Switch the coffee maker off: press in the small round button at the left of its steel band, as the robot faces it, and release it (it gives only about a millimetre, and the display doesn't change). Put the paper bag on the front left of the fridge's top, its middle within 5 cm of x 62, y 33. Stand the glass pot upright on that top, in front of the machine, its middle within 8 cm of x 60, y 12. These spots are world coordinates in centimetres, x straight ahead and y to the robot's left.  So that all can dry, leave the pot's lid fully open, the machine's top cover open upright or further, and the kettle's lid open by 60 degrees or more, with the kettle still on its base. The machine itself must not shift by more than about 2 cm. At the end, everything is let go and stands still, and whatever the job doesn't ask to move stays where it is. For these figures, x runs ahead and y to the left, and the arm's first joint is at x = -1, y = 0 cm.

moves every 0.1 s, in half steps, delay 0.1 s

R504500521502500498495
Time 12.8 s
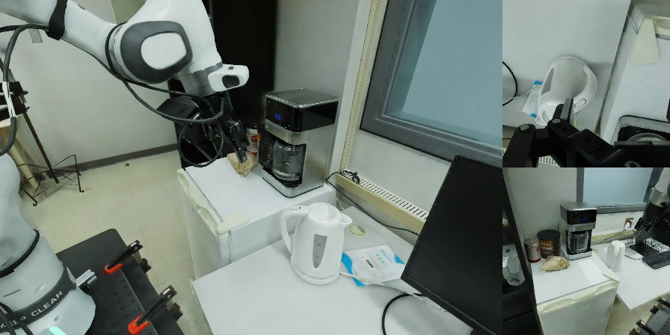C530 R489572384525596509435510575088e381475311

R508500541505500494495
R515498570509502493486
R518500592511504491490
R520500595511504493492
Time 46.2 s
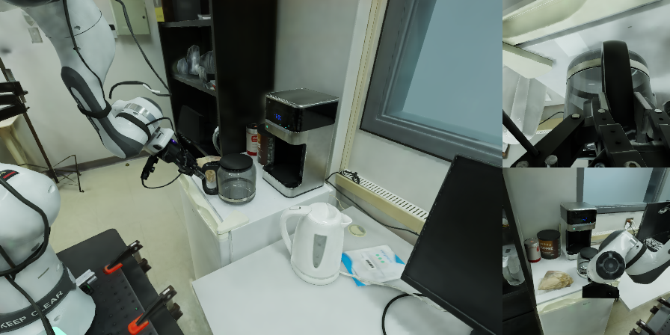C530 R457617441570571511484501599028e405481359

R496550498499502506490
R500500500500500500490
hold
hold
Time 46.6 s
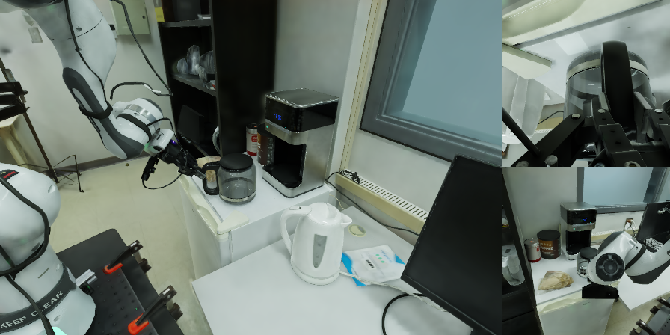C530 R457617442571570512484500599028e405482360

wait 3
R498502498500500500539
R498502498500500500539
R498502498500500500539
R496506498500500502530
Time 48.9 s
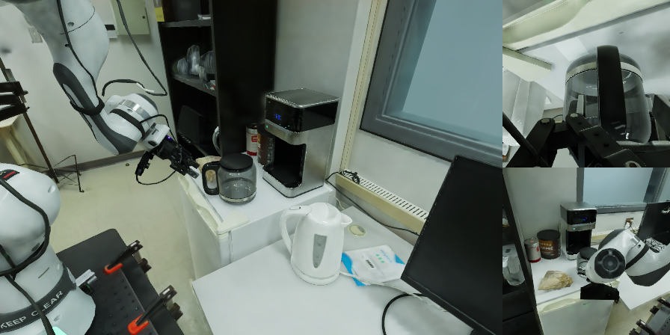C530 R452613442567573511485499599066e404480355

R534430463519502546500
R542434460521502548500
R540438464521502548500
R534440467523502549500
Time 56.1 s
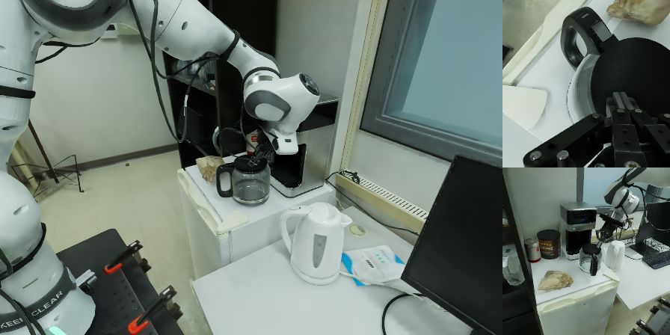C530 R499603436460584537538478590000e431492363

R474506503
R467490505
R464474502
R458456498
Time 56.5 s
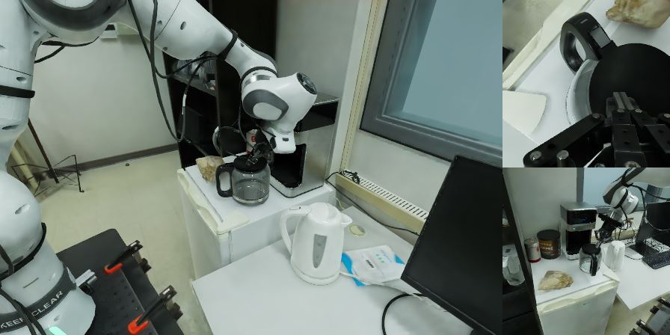C530 R497603437460584537538479590000e430491363

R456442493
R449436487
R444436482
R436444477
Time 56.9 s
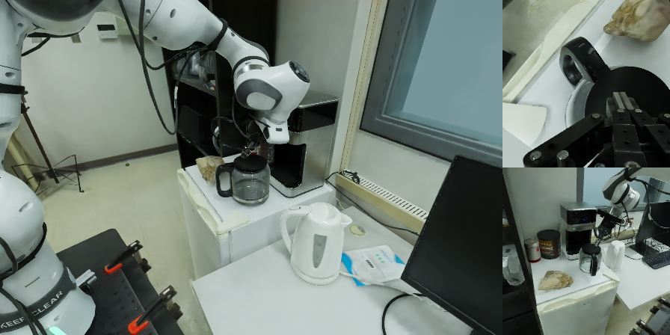C530 R492596439460584536537479590000e427487360

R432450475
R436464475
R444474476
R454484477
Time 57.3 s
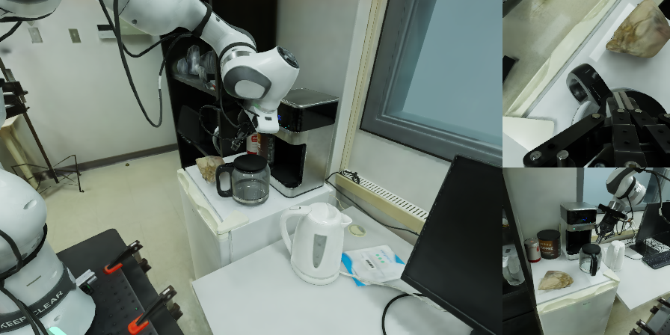C530 R484588438460584536538479590000e422482353

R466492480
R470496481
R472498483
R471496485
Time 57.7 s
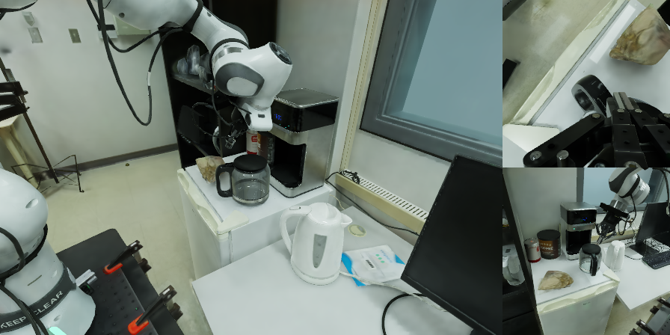C530 R481587437460584536538479590000e419480350

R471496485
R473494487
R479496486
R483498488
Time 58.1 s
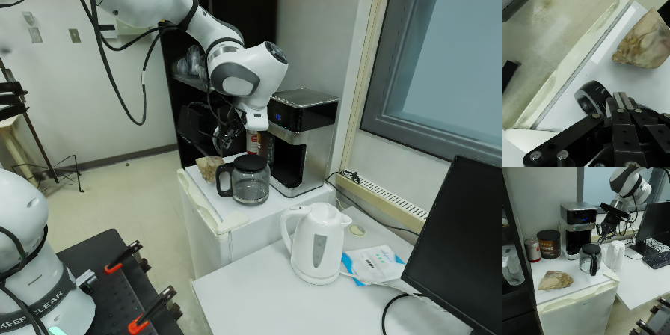C530 R478586436460584536538479590000e418479348

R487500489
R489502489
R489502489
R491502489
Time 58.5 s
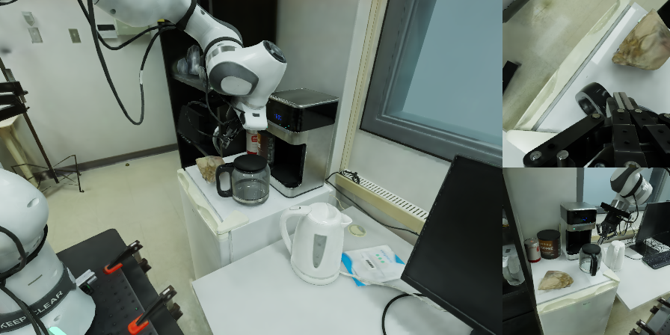C530 R477586436460584537538479590000e417479347

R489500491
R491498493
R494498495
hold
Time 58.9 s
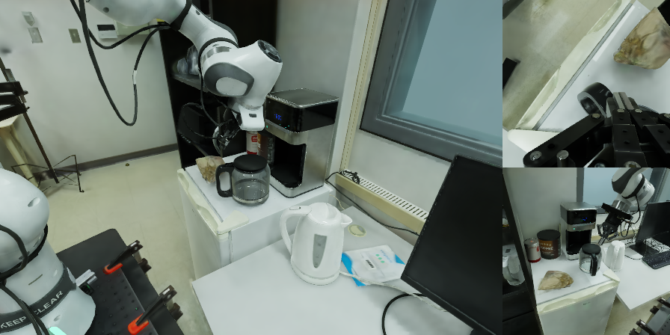C530 R476586435462585537538478590000e416478345

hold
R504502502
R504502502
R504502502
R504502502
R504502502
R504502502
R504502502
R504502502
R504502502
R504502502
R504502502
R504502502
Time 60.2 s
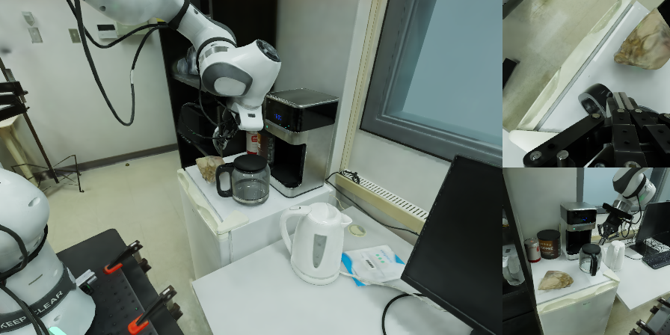C530 R476586434462585537538478590000e416477344

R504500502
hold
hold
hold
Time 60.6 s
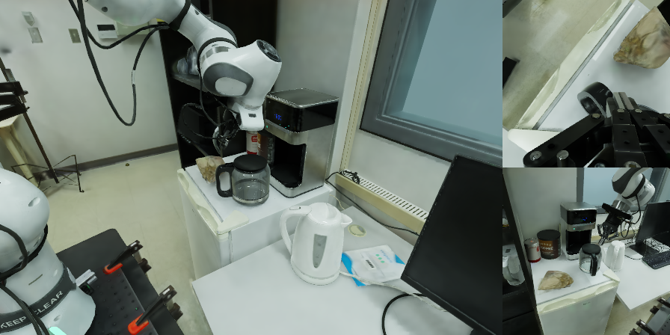C530 R476586435462585537538478590000e416478345

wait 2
R514504497
R532508497
R561516494
R581522494
R571522495
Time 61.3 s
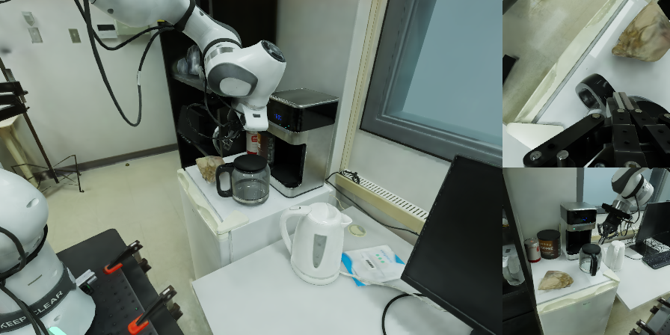C530 R481587434463585537539478590000e418479347

R576524500504494502500
R580524504504494502500
R580522506506494503500
R578520506506496503500
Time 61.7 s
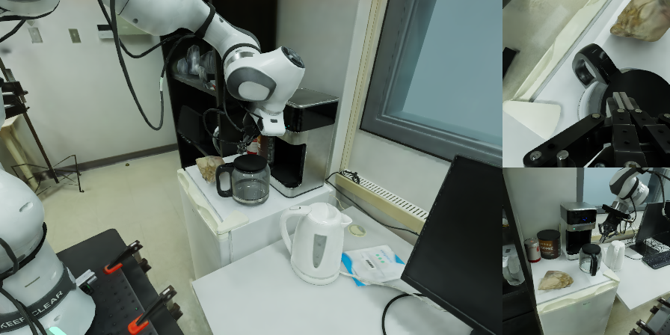C530 R492591433463586535539480590000e424483353

R570518505506496503500
R560514506506496501500
R550510507506494501500
R539506508506494501500
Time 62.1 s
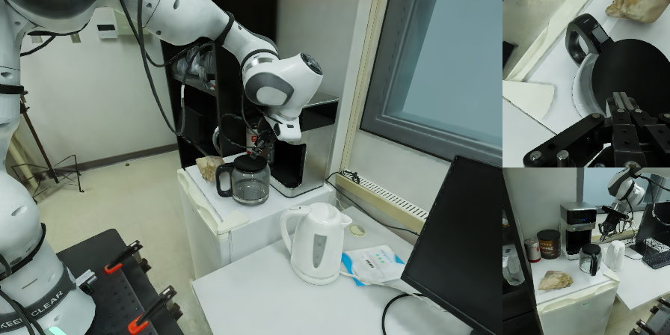C530 R502594432463586535539480590000e429488358

R531502507506496501500
R527500507506496503500
R523500506508496503500
R524500505508496503500
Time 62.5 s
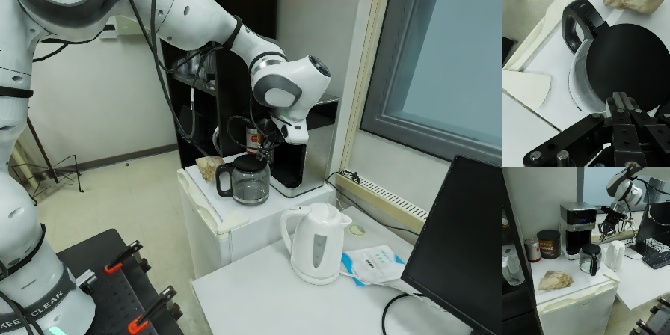C530 R506595433463586534539481590000e432491361

R524500505508496501500
R522500504508496501500
R514498505508496501500
R507496507508496501500
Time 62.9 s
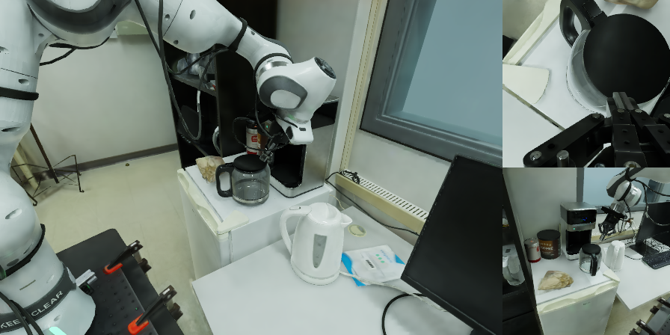C530 R509596432463586535539481590000e434493362

R503494506508496501500
R501492506508496503500
R501492506508496503500
R501492506508496503500
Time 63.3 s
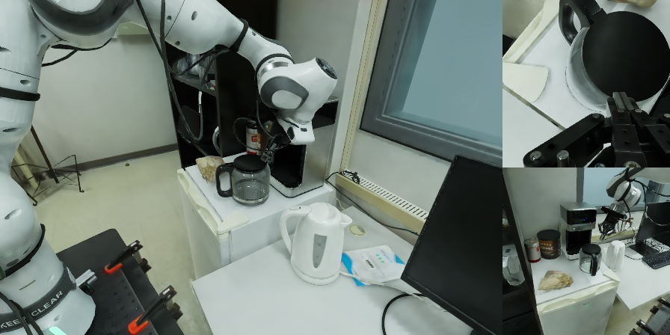C530 R510596433463586535539480590000e435493362

R504494504506498501500
hold
hold
hold
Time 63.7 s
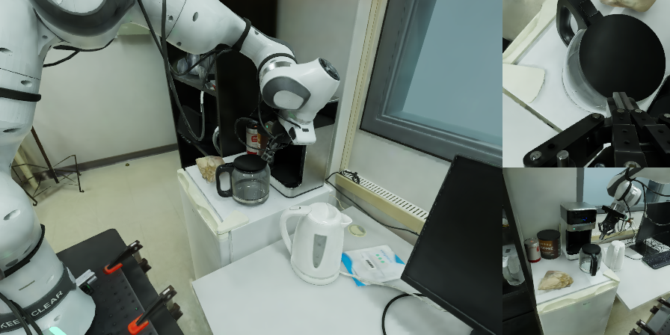C530 R510595433462585537538478590000e435493362

hold
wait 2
R513516491500496500500
R526528483500492500500
R526528483500492500500
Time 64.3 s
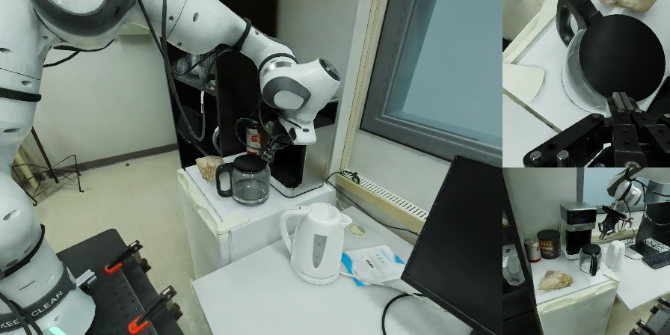C530 R511596433461585537537478590000e436494362

R526538485500494500500
R519540492500494500500
R512540499
R508532503
